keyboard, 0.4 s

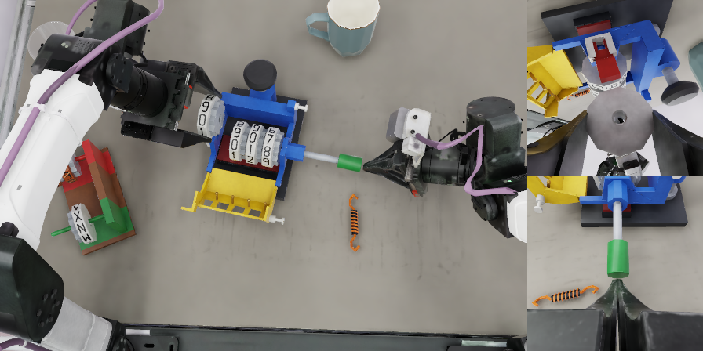R 106 805 274, -91 34 24, 25 -1 97, 0. L -140 730 333, 33 93 16, 24 -25 94, 62. Camera 891, -7 95 31, 100 7 0

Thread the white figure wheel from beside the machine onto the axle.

L> f2 x11
